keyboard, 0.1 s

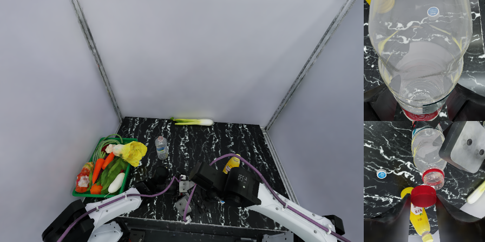R 95 602 214, -32 92 21, -53 -36 77, 30. L 44 750 260, 92 38 5, -2 19 -98, 54. Camera 868, 1 72 70, 100 -1 0

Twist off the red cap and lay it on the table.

R> d11 f7 e1 l1 x30 L> a1 r3 w8 k1 q1 l3 x40
